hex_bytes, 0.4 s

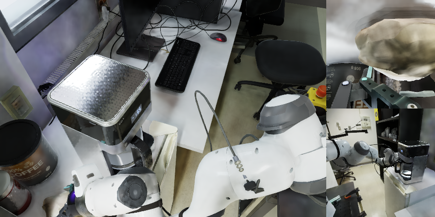R -313 744 239, -73 67 12, -18 -2 -98, 88. Camera 787, 0 77 64, 100 0 0

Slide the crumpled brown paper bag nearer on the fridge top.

9297906CA8007FA80F001
